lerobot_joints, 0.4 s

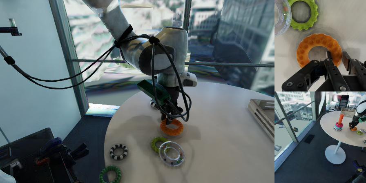R joints -10 28 -2 -118 2 145 -3, 580 -116 34, -1 0 -100, 13 99 0, 25. Camera 204 -418 428, 53 70 -48, 78 -62 -3
{"j1.pos": -9.6, "j2.pos": 28.1, "j3.pos": -1.7, "j4.pos": -118.2, "j5.pos": 1.8, "j6.pos": 145.4, "j7.pos": -3.0, "grip.pos": 29}

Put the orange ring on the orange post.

{"j1.pos": -7.2, "j2.pos": 16.6, "j3.pos": -1.4, "j4.pos": -114.4, "j5.pos": 0.6, "j6.pos": 130.8, "j7.pos": 1.1, "grip.pos": 0}
